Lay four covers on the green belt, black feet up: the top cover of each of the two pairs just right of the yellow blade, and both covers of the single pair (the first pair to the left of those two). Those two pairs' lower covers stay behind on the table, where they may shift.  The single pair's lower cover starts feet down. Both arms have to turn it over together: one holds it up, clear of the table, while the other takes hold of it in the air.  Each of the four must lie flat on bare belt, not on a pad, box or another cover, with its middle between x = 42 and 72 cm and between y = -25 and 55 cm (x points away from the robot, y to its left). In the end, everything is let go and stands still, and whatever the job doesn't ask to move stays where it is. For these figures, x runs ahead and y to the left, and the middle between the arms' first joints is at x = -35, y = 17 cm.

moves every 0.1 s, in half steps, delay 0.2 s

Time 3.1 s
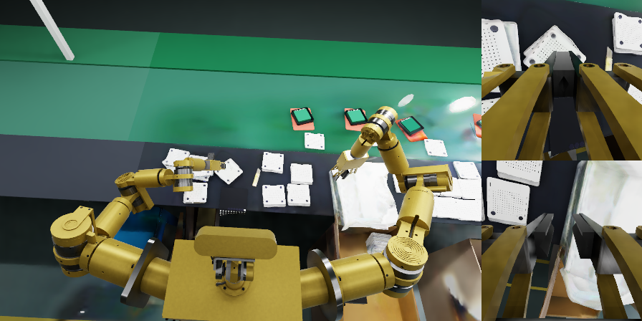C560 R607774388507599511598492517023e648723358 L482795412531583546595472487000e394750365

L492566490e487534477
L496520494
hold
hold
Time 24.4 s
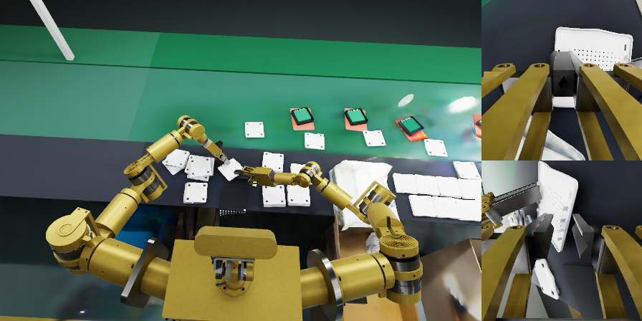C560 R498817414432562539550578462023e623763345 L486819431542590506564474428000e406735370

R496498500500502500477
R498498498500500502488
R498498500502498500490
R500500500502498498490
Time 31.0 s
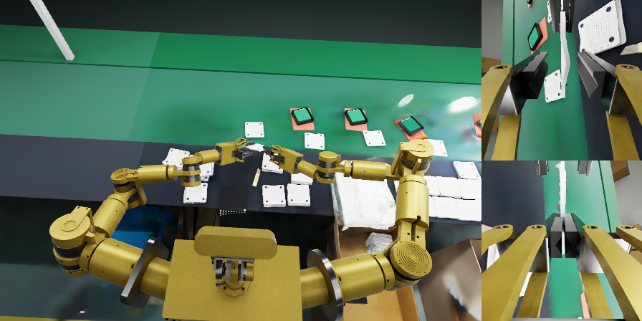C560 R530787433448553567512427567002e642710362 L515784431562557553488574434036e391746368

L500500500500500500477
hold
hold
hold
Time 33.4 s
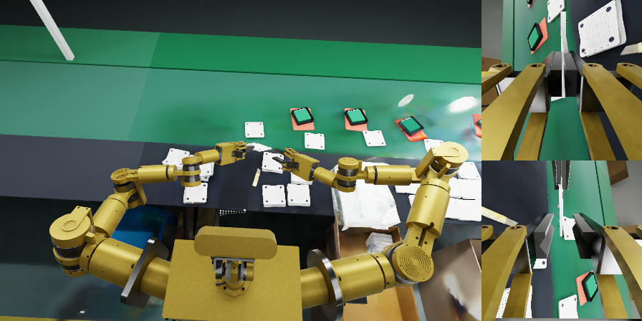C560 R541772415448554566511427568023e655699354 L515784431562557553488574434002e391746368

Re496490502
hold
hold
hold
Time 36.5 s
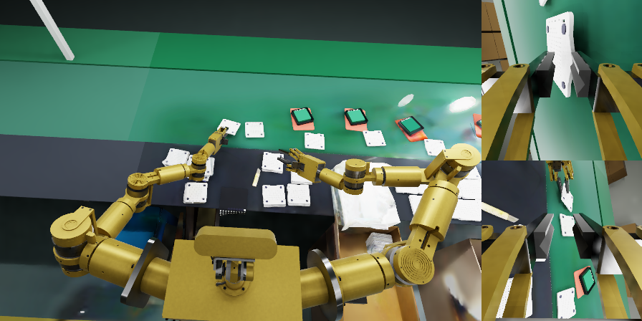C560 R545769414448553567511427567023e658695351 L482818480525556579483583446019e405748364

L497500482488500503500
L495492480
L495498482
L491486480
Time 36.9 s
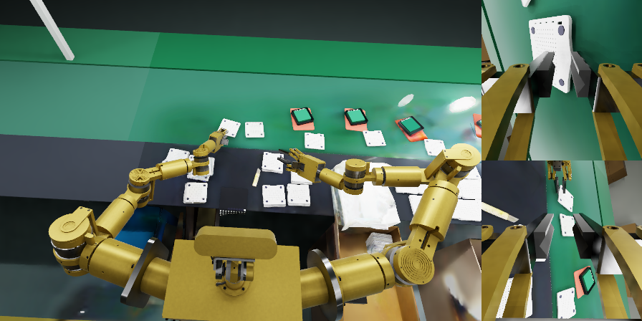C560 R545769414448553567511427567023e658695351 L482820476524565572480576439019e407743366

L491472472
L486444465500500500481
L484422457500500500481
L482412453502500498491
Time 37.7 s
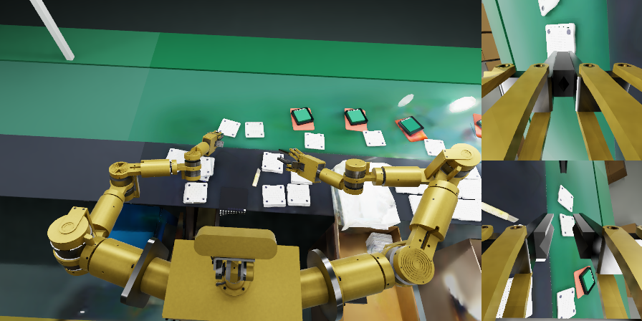C560 R545769414448553567511427567023e658695351 L478800460524565573480576439000e390739371

hold
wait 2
L512510495494498494500e506502500
L547532478479492477500e522512495
L594554456460486454500e537526486
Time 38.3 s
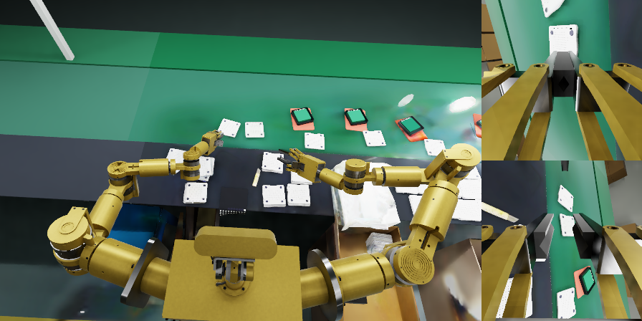C560 R545769414448553567511427567023e658695351 L477799460524565572481576438000e390739371

L633566432443480434500e551536478
L656558417431470423500e561542471
L668544410422464415500e567546465
L662526415422462417500e564544461
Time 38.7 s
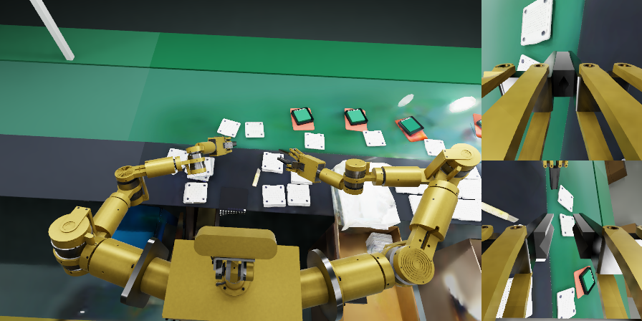C560 R545769414448553567511427567023e658695351 L498809450543573553517551416000e397744368

L631512434431462429500e556538461
L596508452441468445500e547530466
L555508472463480468500e531518477
L520504489488492491500e514506491
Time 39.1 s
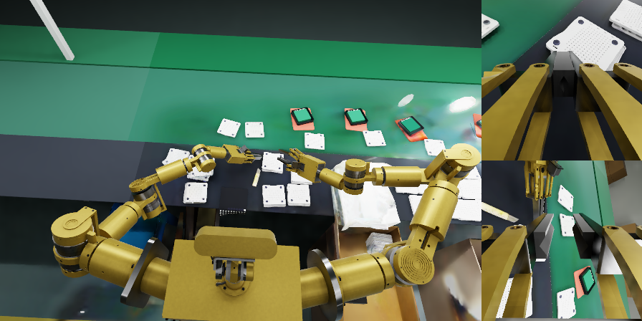C560 R545769414448553567511427567023e658695351 L528813436571562532552483416000e408752361

L506500496
hold
hold
hold
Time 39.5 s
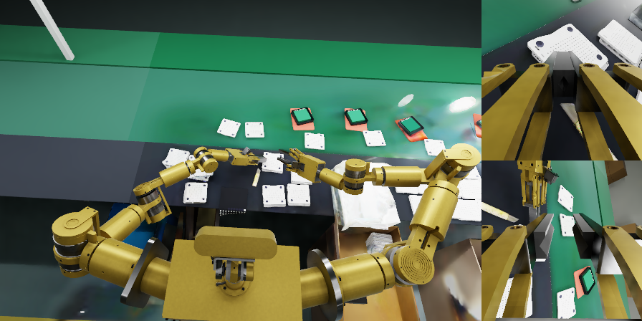C560 R545769414448553567511427567023e658695351 L533814433575559530555469423000e411754359

R500500506e498500502
R499502520506498500500e496502502
R500508540512496497500e494506504
R502520552518492493500e494510506
R507530558522488489500e492512506
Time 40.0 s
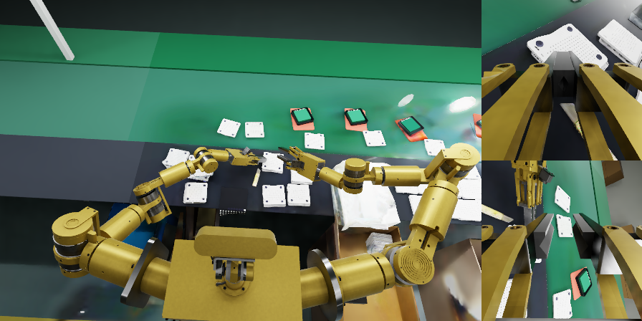C560 R544768417448551568511425565023e658695352 L533814433575559530555469423000e411754359

R510544556521484485500e492514508
R514558549523480481500e492516508
R522574537523476475500e490516508
R525590521521472469500e490516508
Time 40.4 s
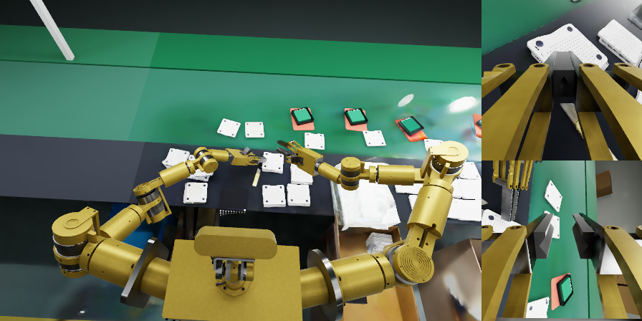C560 R545774429444544570498414551023e657697353 L533814433575559530555469423000e411754359

R531598511517470467500e490514508
R538604498512470465500e492514506
R544600490510472466500e494512506
R541590486507476470500e494510506
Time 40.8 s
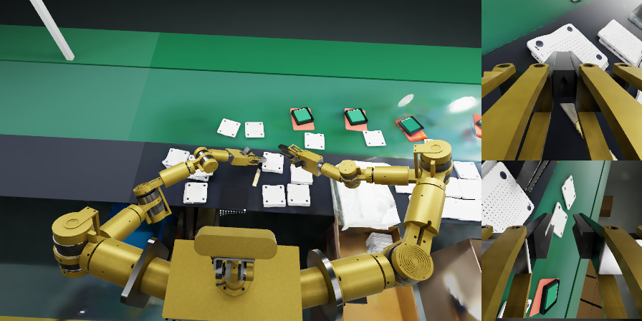C560 R551792434439546564469411535023e655700355 L533814433575559530555469423000e411754359

R535570486503482478500e494508504
R524542491501488486500e496504502
R510518496502494494500e498502500
hold
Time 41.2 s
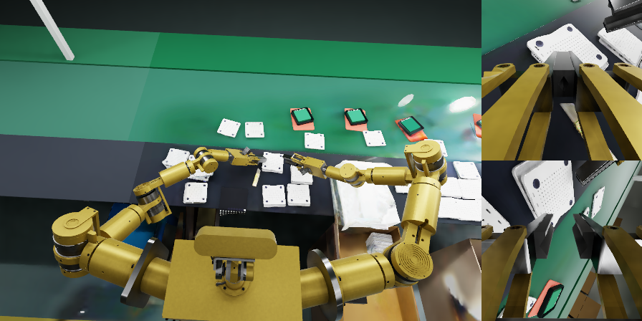C560 R558808431439555557448418524023e654702356 L533814433575559530555469423000e411754359

hold
hold
hold
L500502500
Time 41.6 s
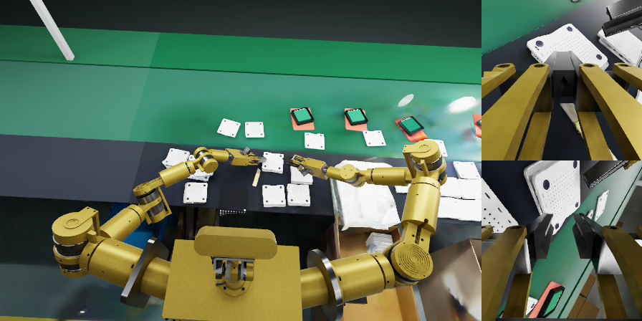C560 R559809431439556556446419523023e654702356 L533814433575559530555469423000e411754359

L500504500
L498506500
L498506500500502500500
L500504500
L500504502
L500504500
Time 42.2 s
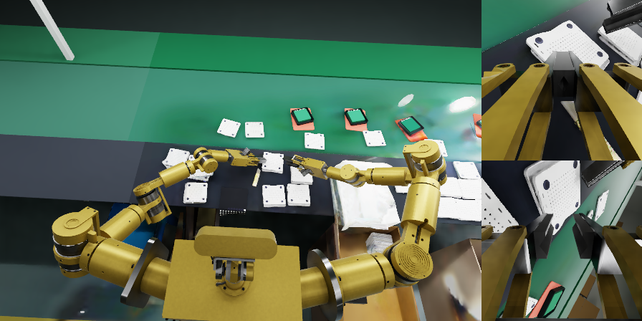C560 R559810431439556556446419523023e654702356 L533816433575559529554469422000e411754358

L498504500
L498504500
L498504500
L500504500
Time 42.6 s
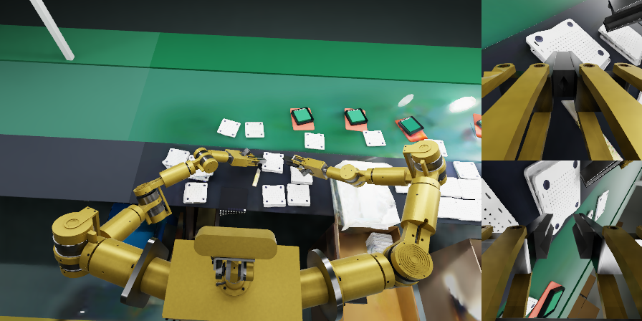C560 R559810431439556556446419523023e654702356 L533816433575559529554469422000e412754358

L500504502
L498506502
L498506500
L498504500
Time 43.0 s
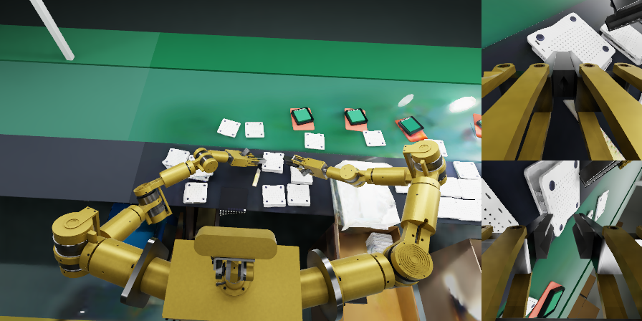C560 R559810431439556556446419523023e654702356 L532817433575559529554469422000e412754358

hold
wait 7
R496510502496504502500
R490520504494506504500
R488526505494504506500
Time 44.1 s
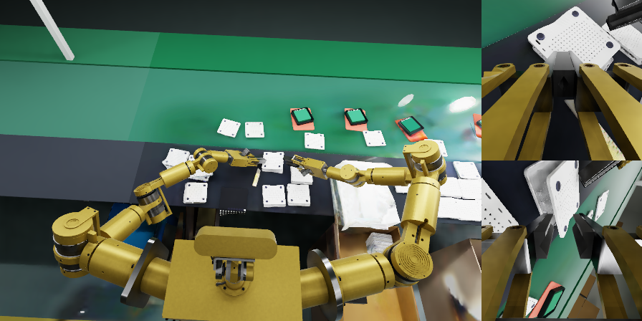C560 R559810431439556556446419523023e654703356 L532817433575559529554469422000e412754358

R490528504494504506500
R488520511494504502500
R481508515
R475500519
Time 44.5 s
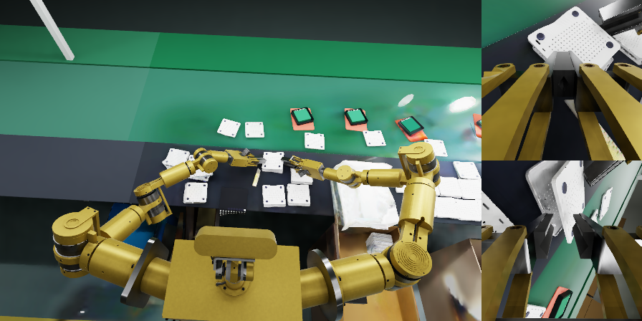C560 R557815432439557556450418528023e652707357 L532817433575559529554469422000e412754358

R479502515
R488502509502498500477
R496500502500498500477
R500500500500502502489
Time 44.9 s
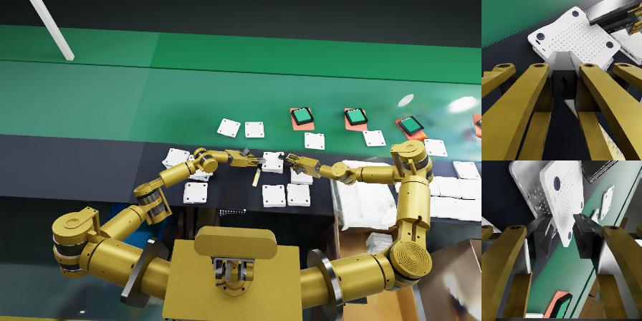C560 R553815435439557556450418528018e647708359 L532817433575559529554469422000e412754358

R500500500500502502491
R502502498498500500491
R500500500500500500491
R500480502 L488474495
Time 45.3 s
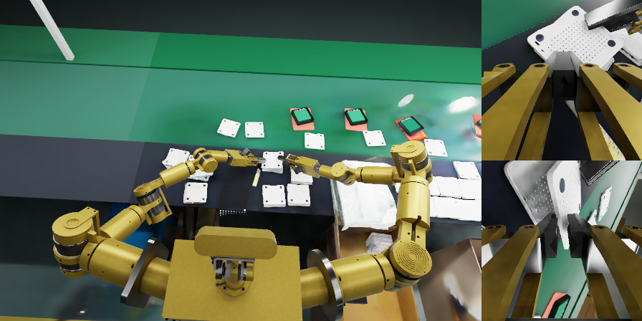C560 R553815436439556556450418528010e648708359 L532817434576558529554469422000e411754358

R502462500 L475450489
R498438508500500500492 L453430486502502498524
R495426514500500500495 L435424481502500498524
R487420533 L423424477502500500520
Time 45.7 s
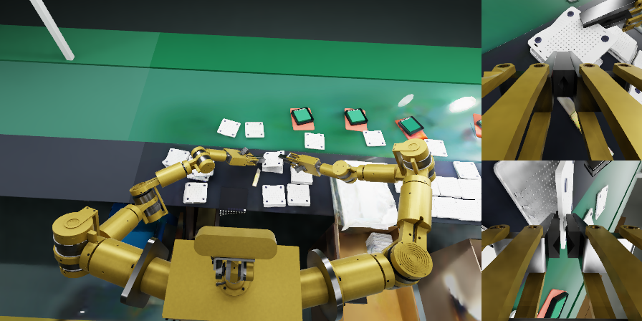C560 R553810436439556556451418529005e647703359 L530810430576559528554468422002e405755359

R482420549 L415428476e406496510
R488450535 L448458490e442492509
R495480512 L480490505
hold
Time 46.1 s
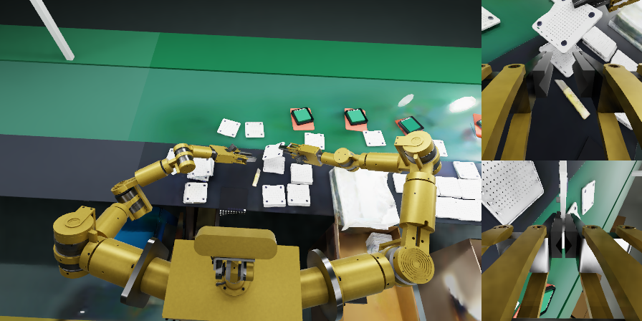C560 R551796442439556556451418529002e644691360 L515795426576558529554468422024e389756361

hold
hold
R495494512502502502499e494504502
R482482547508510506499e480516511
R468470588514520509498e461532520
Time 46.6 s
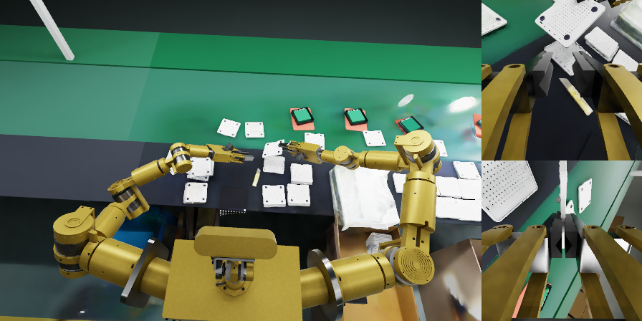C560 R551795443439556556451418529002e642690360 L513795426576558529554468422024e386756361

R459462614517532515498e443550527
R465468622517540519499e429564527
R483486619513550519499e419578526
R506514596507556518499e415586518
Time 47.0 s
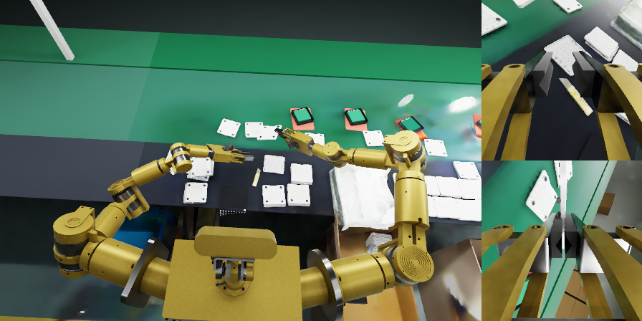C560 R546787464447544573464411527002e634697364 L513795426576558529554468422024e386756361

R531548565499560516499e412588510
R547582526491556512499e418584500
R558604491482554509499e426580491
R557608465480548505499e435568487
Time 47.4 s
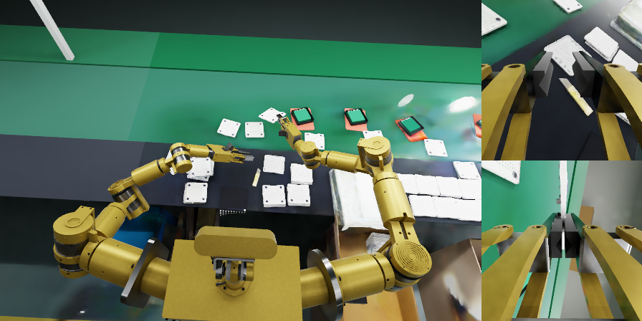C560 R552791483479535591488407534002e617714367 L513795426576558529554468422024e386756361

R546592458482536503499e451552486
R522564465488522503499e470532491
R503524486496508502499e486512497
R498506496
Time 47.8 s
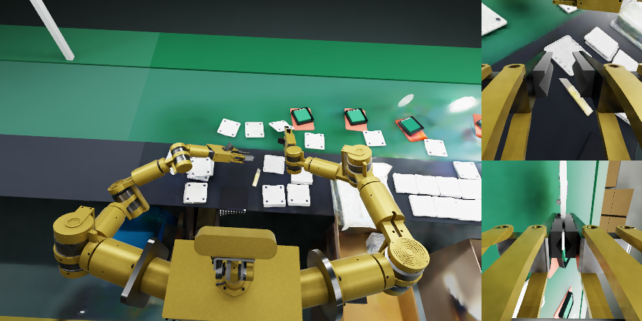C560 R563809478506546589503411546002e606726365 L513795426576558529554468422024e386756361

hold
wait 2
R498508498
R498516498500500498499
R500520502492500498519
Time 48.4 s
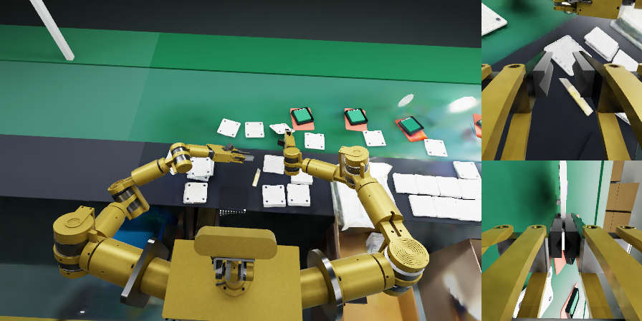C560 R564811477508547588505412547002e604727365 L513795426576558529554468422024e386756361

R500518504486498501519
R502516502486500503514
R504520496484502503500
R500518490480502503500
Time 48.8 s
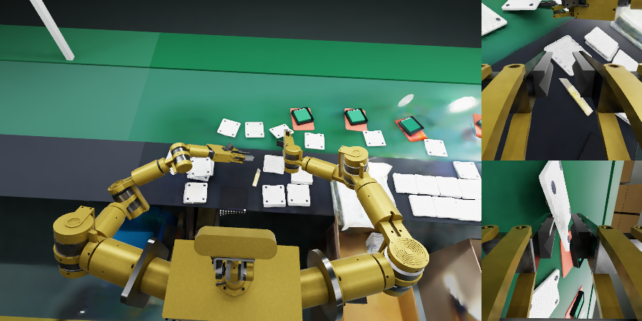C560 R563816477508553584504415553019e603727365 L513795426576558529554468422024e386756361

R499512488478502503500
R499502484488500503500
R501496478
R501498482
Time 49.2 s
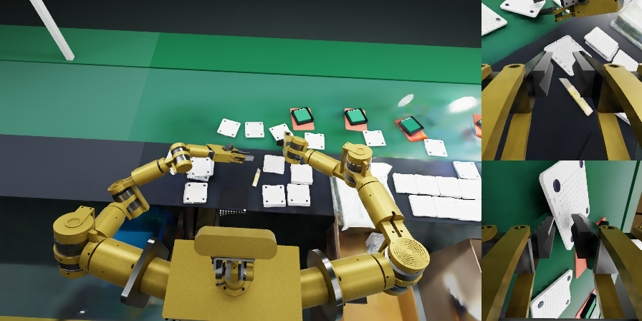C560 R563820474507565576505424564020e603725365 L513795426576558529554468422024e386756361

R499486480
R499472474
R496442464502500500481
R496418456502500500481
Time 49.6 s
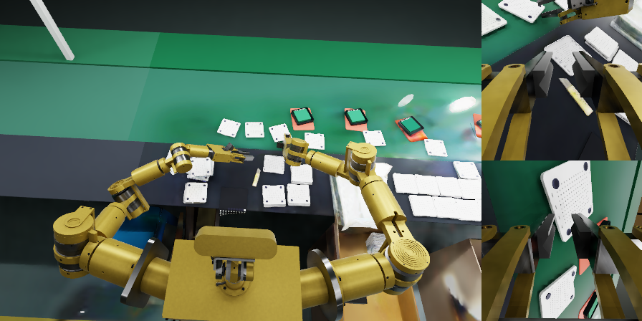C560 R562818469506565576506424565020e607722366 L513795426576558529554468422024e386756361

R494410450500498500491
R496410448
R497446472
R498482498
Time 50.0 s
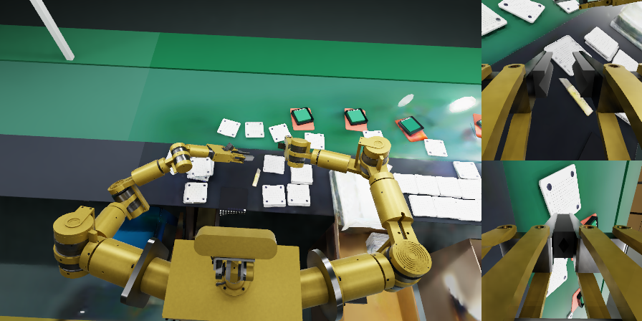C560 R561803458507565575505424565000e613713368 L513795426576558529554468422024e386756361

hold
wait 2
R503512488496504504500e508504500
R506538452481508521500e538510496
R504562410466514538500e576516491
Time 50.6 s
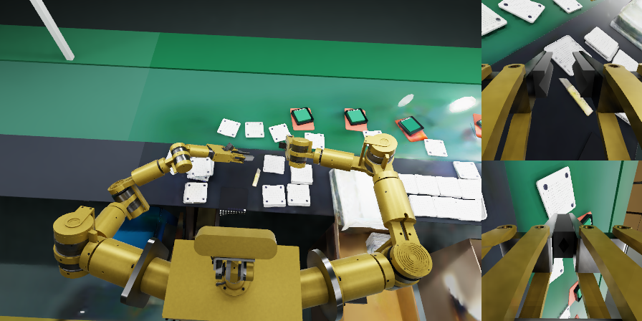C560 R561799456507565575506424565000e616710368 L513795426576558529554468422024e386756361

R505556382456522550500e603520479
R492530368453524558500e619520469
R489494378459524560500e622516459
R489466396466522554500e612510453
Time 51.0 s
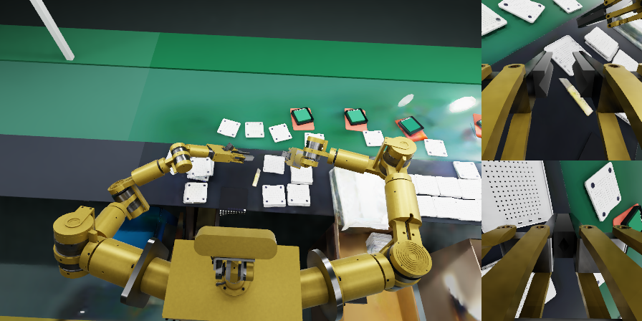C560 R559809434492583555533450580000e630712365 L513795426576558529554468422024e386756361

R497458424474516539500e586506458
R500466456485510525500e553504472
R505486488494506508500e523502487
R504498500
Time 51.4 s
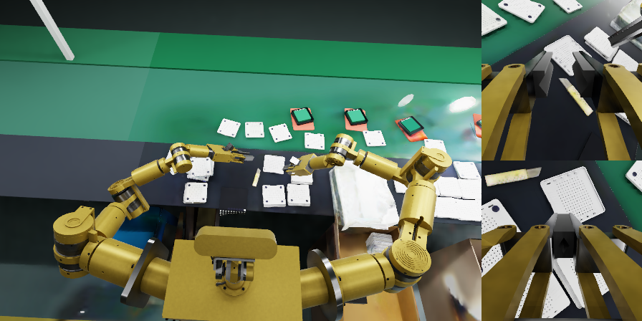C560 R556803414468587538556485582000e650714357 L513795426576558529554468422024e386756361

hold
hold
hold
R493516478494500508500e514512489
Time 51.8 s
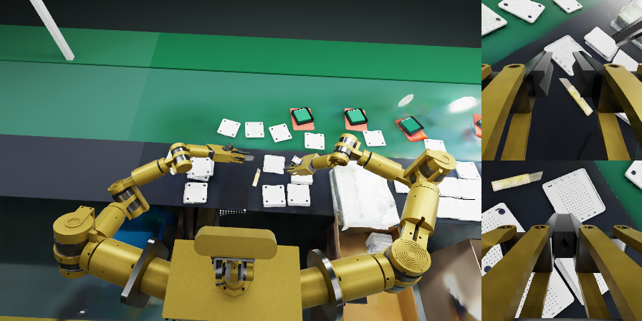C560 R556802413466586537558488581000e653715355 L513795426576558529554468422024e386756361

R483546435481502523500e541534468
R483568397466508538500e566552443
R495566392462516544500e577554427
R514550419468524539500e573540425
R522532455479520523500e548520446
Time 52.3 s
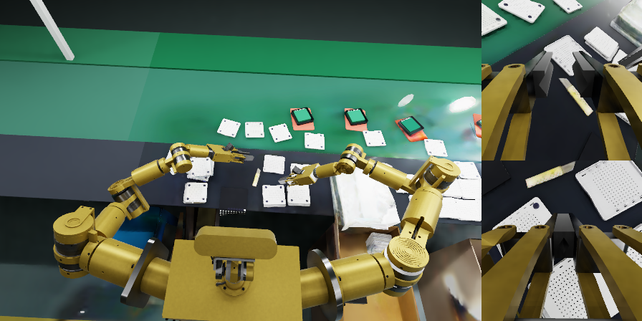C560 R550810398449582524560514579000e660721349 L513795426576558529554468422024e386756361

R519520481490510506500e521508475
R508506498
hold
hold
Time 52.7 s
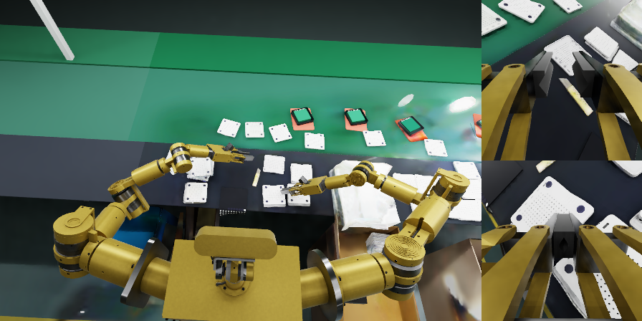C560 R553815390439577520564532569000e669726340 L513795426576558529554468422024e386756361

hold
L502506492506504504500e502500500
L507520478521516517500e508498500
L514538459541532532500e518496503
L521546441558546541500e524494503
L525548429568556549500e528494503
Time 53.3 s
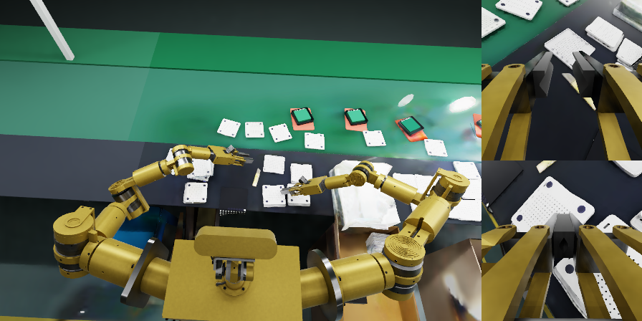C560 R553815390439577520564533569000e669726340 L514799423573562530549483415024e388756362

L529544423579566555500e534494502
L532532416584572552500e536494500
L534520412584572548500e534494500
L534514410580570544500e534494498
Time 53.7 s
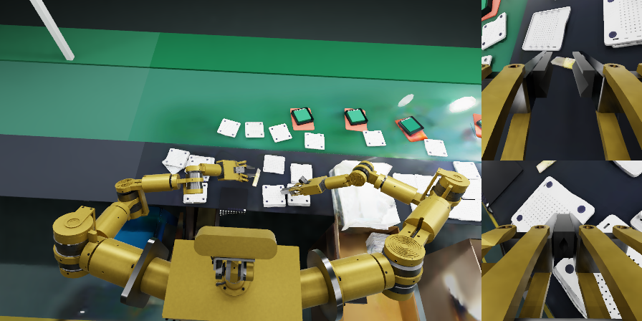C560 R553815390439577520564533569000e669726340 L519808409562569537503545411024e394754362

L534504412572564539500e534496496
L530498419559552529500e530498497
L525496435543540520500e520498497
L516498457525524511500e512498499
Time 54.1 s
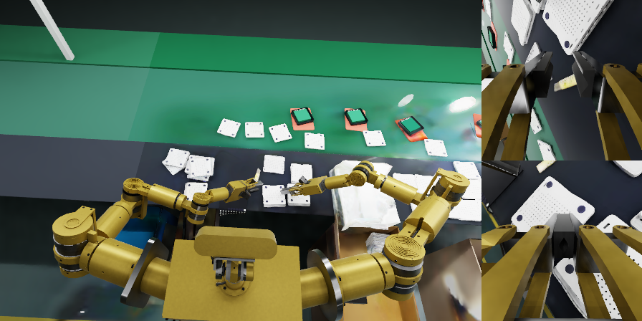C560 R553815390439577520564533569000e669726340 L525810392561564546449577461024e400754362

L505498486508508502500e504500500
hold
hold
hold
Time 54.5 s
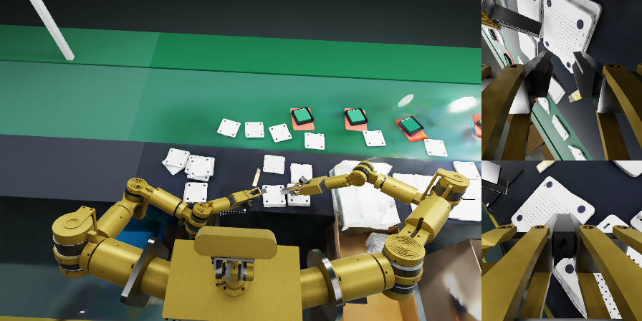C560 R553815390439577520564533569000e669726340 L528809385564561547439577482024e403753361

hold
R500502500
R500504500502498500500
R502504500
R502504500
R502504500502498500500
R502504500
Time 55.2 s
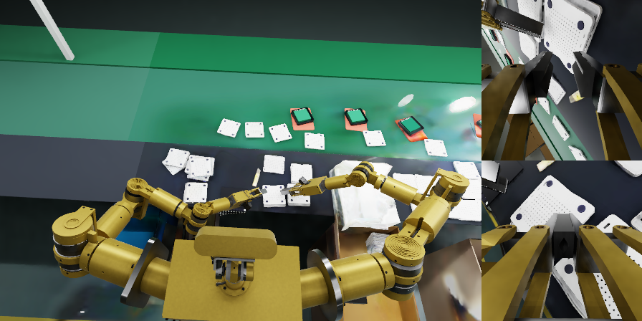C560 R553815390439577520564532570000e669727339 L528809384564561546439578482024e403753361

R502506500
R502506500
R500506500
R500504500
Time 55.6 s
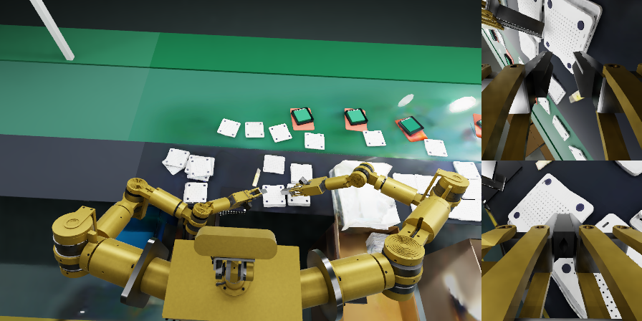C560 R553816390439577520563531571000e669727339 L528809384564561546439578482024e403753361

R500504500
R502506500
R502504500
R500504498
